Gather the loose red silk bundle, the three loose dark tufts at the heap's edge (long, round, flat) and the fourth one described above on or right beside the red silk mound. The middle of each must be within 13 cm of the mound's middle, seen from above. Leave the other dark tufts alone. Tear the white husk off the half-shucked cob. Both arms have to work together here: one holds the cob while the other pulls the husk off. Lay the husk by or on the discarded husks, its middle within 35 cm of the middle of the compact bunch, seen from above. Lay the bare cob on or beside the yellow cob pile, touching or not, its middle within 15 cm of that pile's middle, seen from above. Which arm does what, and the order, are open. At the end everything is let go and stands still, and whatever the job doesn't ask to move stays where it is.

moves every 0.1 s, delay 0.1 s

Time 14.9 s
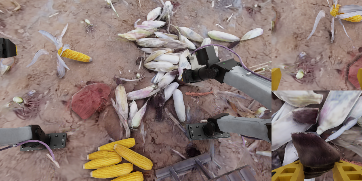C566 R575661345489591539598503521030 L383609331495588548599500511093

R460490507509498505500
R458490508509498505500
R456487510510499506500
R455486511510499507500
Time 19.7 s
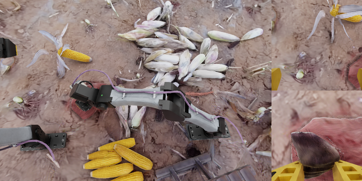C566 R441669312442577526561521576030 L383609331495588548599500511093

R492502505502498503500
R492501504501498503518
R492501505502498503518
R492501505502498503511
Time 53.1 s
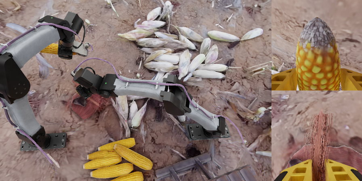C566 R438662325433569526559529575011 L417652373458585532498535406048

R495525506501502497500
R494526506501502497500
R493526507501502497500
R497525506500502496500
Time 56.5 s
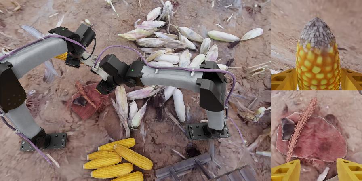C566 R467651325436575516543518588043 L432653362463585538477531408048

R537465492505479505505 L533484471502514499490
R539467491505479504500 L533483471502514498490
R541469489504479502505 L533482470502514498490
R543472487504479501500 L531482469502514498490
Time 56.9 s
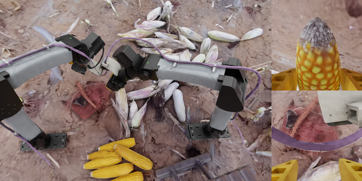C566 R478644326433573510530515594049 L444652353469585542463530412048

R544474484504479501505 L530483468501515499490
R546476482503479500500 L529484467501515499490
R547477481503479500505 L528485466500516499490
R546477482503480501500 L528486464500516500490
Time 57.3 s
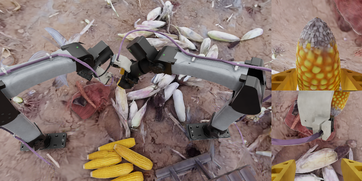C566 R490638325433574502516512598054 L455650344476585547451532419048

R546476485504481502505 L530488462500519500490
R545477481504480502500 L529488462500519500490
R544478476503478502505 L524489462499520501490
R546482472502478500500 L523487463499520500490
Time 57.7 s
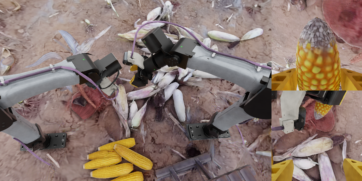C566 R502631325434575497503506600060 L466650333485585550436530429048

R548485470501478500505 L521488462499521500490
R548485468501478500500 L521489461499522499490
R547486467500478500505 L520490460499521499490
R545486466500479500500 L521490460500520498490
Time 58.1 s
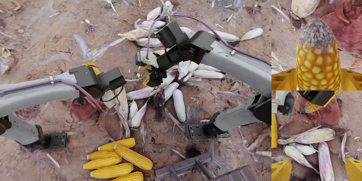C566 R515626322436576491489502599066 L473650321493586551422527444048

R533490470499483501500 L520489460500519497490
R520491474498487502500 L518490459500519497490
R511492479497491503500 L516490459500518497490
R507493482497493503500 L515490458499518497490
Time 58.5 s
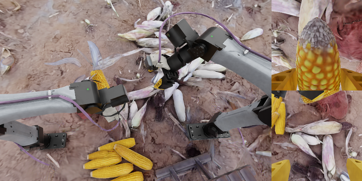C566 R523625318439578485478501598068 L480650308502587550412525461048

R506492484497494504500 L514490457499517497490
R505492485497495504500 L512491457499517497490
R504492487498496504500 L510491457499516497490
R503495491498498503500 L509491457499516497490
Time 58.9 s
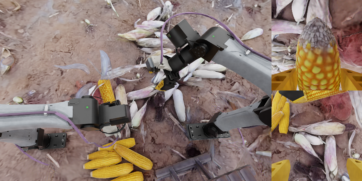C566 R524624316439577482474501597068 L484651294511587548406524477048

R502500495 L506490471499511497490
R501504498 L504491473499510497490
R501504500 L503491476499508497490
R500503501 L502491475499508497490
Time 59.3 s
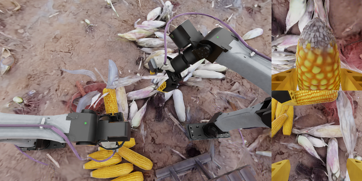C566 R525623314437575480472502596068 L487651284516588546403523489048

L502490479499507496490
L501490483499506497490
L500490486499505497490
L501490486499505497490
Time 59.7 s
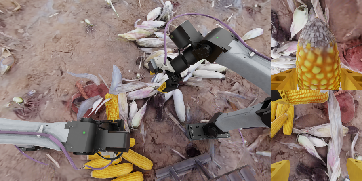C566 R525623313437575480472503596068 L488651278519588544403523496048

L500490486499505497490
L500490487498505497490
L500490488498505497490
L500490488498505497490
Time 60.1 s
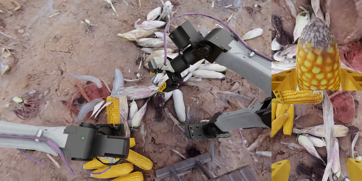C566 R525623313437575480472503596068 L489651274521588543403523500048

L500490489499504497490
L500490491499503497490
L499490494499502497490
L499490496499502497490
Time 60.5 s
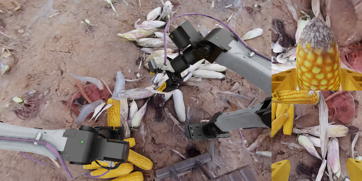C566 R525623313437575480472503596068 L489651272522588542403523502048

L499490497499501497490
L499490497499501497490
L499490497499501497490
L499490497499501497490
L499493498
L499497499
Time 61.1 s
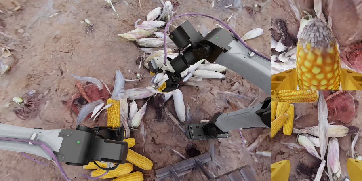C566 R525623313437575480472503596068 L489649271524588542403526503048

hold
hold
hold
R493512501
R487524501
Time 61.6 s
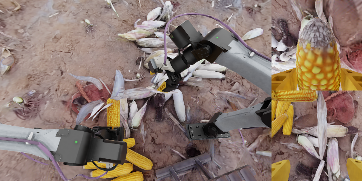C566 R525623314437575480472502596068 L489649271525588541404526503048

R481534501
R476537501
R473531500
R472526500502500502500
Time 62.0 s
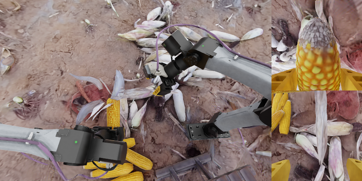C566 R522635314439577479473505596068 L489649271525588541404526503048

R473520500503500503500
R474518498502500503500
R475517497
R476517496
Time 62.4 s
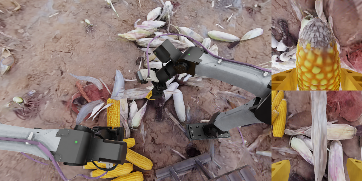C566 R515643313439576479473504596068 L489649271525588541404526503048

R482511496
R488505498
R492500499
R494499499
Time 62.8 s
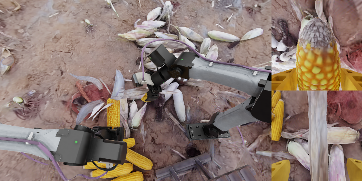C566 R511647313438576480473503596068 L489649271525588541404526503048

R495500497501499500460
R496500497500499500460
R496500497500499500460
R497500498500500500470
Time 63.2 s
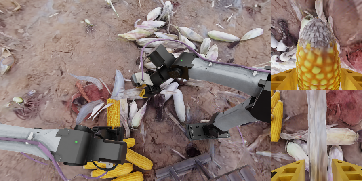C566 R511647312438576480473503596025 L489649271525588541404526503048

R498498499501500500479
R499499501503498500491
R501501506506499499495 L502500501499497498490
R501501507506500499500 L503500501499497498490
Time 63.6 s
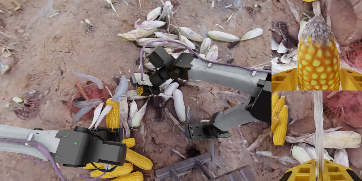C566 R510646310437574476473508596003 L488649270524588541403524507048

R501501506506500499500 L503500501499497498490
R501501506505500499500 L502500501499497498490
R501497518504500498498 L503501496499498498490
R501494529504501498498 L503503491
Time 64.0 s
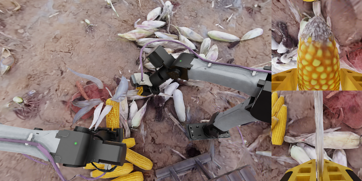C566 R509646311436574477472505596002 L488649270524588541403524506048

R502491539 L503505485
R505490546 L503507480
R507489553500505499498 L502508473497502500490
R509487559499508500498 L501510465495504501490
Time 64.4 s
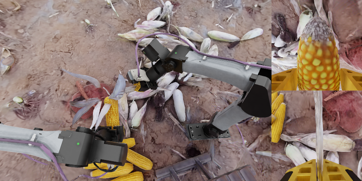C566 R506643315439575474464503593002 L489649273524585547404527500048

R511486564500510500498 L500511459494506502490
R512487551496509500498 L499511465496507503490
R504490517491501501498 L498508482499504504490
R499492495488498502498 L498506491501503504490
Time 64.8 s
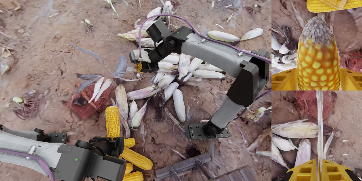C566 R509641339439578490474492596001 L489651262527587541404529501048

R500492494487498503498 L498505492501504504490
R500491495486499503498 L498505491501505504490
R500490498487500504498 L498505490502505505490
R501491498486501504498 L498505490502505505490
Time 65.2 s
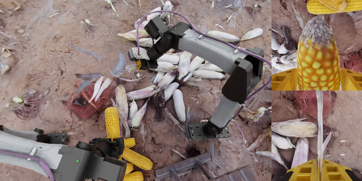C566 R508640340440580489472492596001 L489651262527587541405530499048

R501491496486501504498 L498505491502505505490
R500490496486500505498 L499503492502505504490
R499491496486500505498 L500502492502505504490
R500491494486501505498 L500502492502506504490
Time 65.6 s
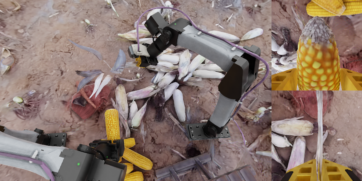C566 R508639344441580489472492596001 L489652260526587541405530498048

R499492491486501505498 L500501493502506504490
R499492488486501505498 L500500494502506504490
R498492488486500506498 L500500494502506504490
R498492488486501506498 L500500494502506503490
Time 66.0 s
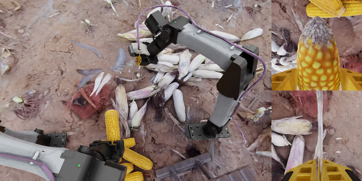C566 R508639345442580489472493596001 L489653260526587541404529498048

R498493488486501506498 L500500494502506504490
R498492488487501506498 L499500496502505503490
R496492488489500506498 L499500499502504503490
R494492489491499506499 L497500501502503503490
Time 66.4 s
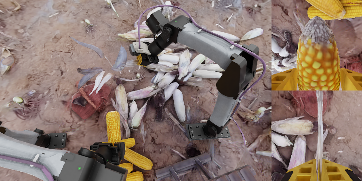C566 R509639345441580486473497596001 L490653258527587541404529501048

R494493491493499505498 L497500501501502503490
R495495494495499504499 L498500501
R497496496497499503499
R498498498
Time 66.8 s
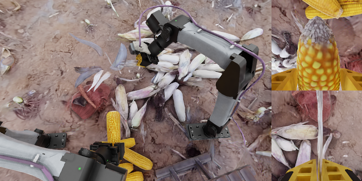C566 R508637343438576481473502596001 L490653258526588541404527504048

hold
hold
hold
hold
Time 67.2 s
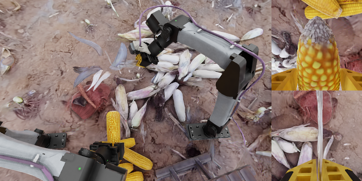C566 R508636342437575479472503596001 L489653258525588541404526504048

R510499508501508500499
R520497515501516499499
R530496520501523499499
R533487523504527499499
R532479526507528500499
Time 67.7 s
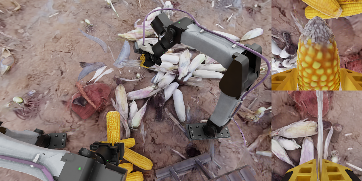C566 R514640346438576484486510599001 L490653258525588541404526504048

R531478527508529501499
R532483528507530500499
R534487528506530499499
R534487529507530499499 L499502497498493499490
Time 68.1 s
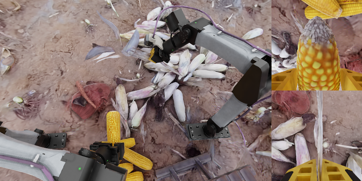C566 R524636352437577502514509599001 L490653258525588541404526504048

R535487528507531499499 L498504493496486498490
R537487526507531498499 L497506491494479498490
R537486525508531498499 L495507488493476498490
R538486524508531498499 L493507488492474498490
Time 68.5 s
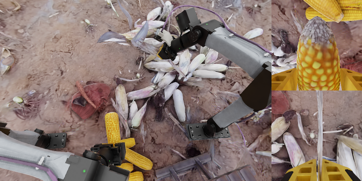C566 R534635359442579518541509591001 L490654257522589541404528491048

R539487522508532498499 L491507488492473499490
R541487521508532498499 L490507488491472499490
R542488520508532498499 L489507488491472499490
R544488519508532498499 L488509486491472500490
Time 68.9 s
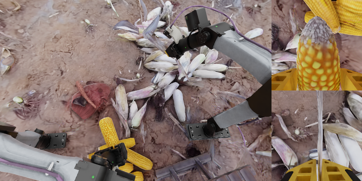C566 R544635364451581533564508576001 L490656254515591538411529465048

R546489518509533498499 L487510484492472500490
R548489516509533498499 L487511483492472501490
R549489514509533498499 L487511482492472501490
R550489513510533498499 L487510483491471501490
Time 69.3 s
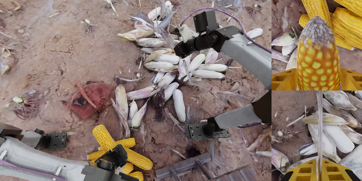C566 R556636367464582544583507555001 L489658250508594533424528441048

R551490511510533498499 L487510484491471501490
R551491508510533498499 L486510485491471501490
R552490506510533497499 L486511484491472502490
R552491503510533497499 L486511485491472502490
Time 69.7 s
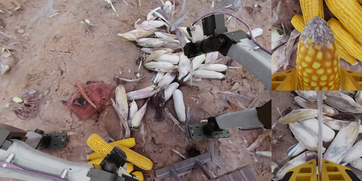C566 R570637368480583552596505529001 L488661246503596527443524421048

R553492502509533497499 L487511485491472502490
R553494499509533496499 L488510485490472502490
R552494497509533496499 L489511485490471502490
R551496493509533495499 L490512486490471502490
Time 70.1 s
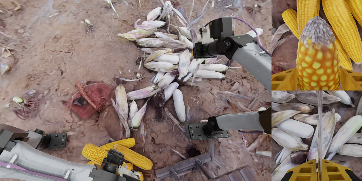C566 R582638368494583555600504504001 L487663243499598520463519409048

R551496491509533495499 L490513487489471501490
R553498487507533494499 L491514487489471501490
R553499484506533494499 L491515489489471501490
R553501479503531493499 L491516491490473501490
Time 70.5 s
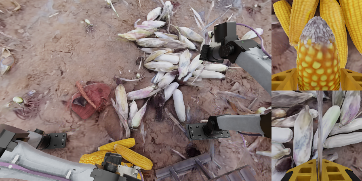C566 R596641365513583554596502473001 L486665240497599512490511401048

R552504474499529492499 L491516490490475501490
R544503475498524492499 L492513491491480501490
R542505471497522491499 L493519491492486501490
R542508467495522491499 L493527493494491501490
